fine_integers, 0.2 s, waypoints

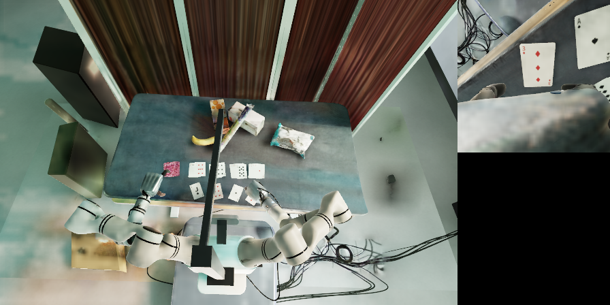R 321 -159 55, 13 -7 -99, 61 79 2, 79, tips -25 77 142, -31 143 144, -31 81 87, -46 85 74, -65 86 72. L 324 295 161, 30 -44 -85, 90 -18 41, 100, tips 8 67 148, 18 157 145, 23 83 92, 38 90 76, 56 92 67. Camera -116 -47 1329, 47 3 -88, 3 -100 -2
32121,-15884,5525,9639,28350,-395,7863,-2456,7725,14206,-3058,14343,14439,-3057,8102,8730,-4589,8489,7404,-6532,8551,7189,32381,29463,16057,20637,15549,-373,10000,821,6718,14804,1762,15692,14484,2340,8263,9206,3840,8993,7635,5638,9170,6724

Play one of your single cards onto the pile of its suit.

31951,-14599,4815,9157,28480,-840,7799,-2456,7721,14209,-3058,14345,14438,-3057,8102,8730,-4589,8489,7404,-6532,8551,7189,32381,29463,16057,20637,15550,-373,10000,821,6718,14804,1762,15692,14484,2340,8264,9205,3841,8993,7635,5638,9170,6724
